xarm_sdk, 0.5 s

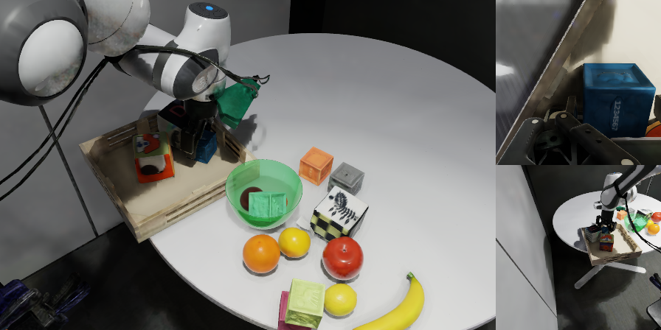R 674 143 34, -5 14 -99, -96 -30 0, 77. Camera 162 -402 746, 54 42 -73, 62 -79 0
arm.set_servo_cartesian([673.6, 143.1, 34.3, 179.7, 8.4, -72.8])
arm.set_gripper_position(742)

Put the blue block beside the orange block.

arm.set_servo_cartesian([675.9, 143.6, 34.1, 179.9, 8.4, -72.8])
arm.set_gripper_position(131)
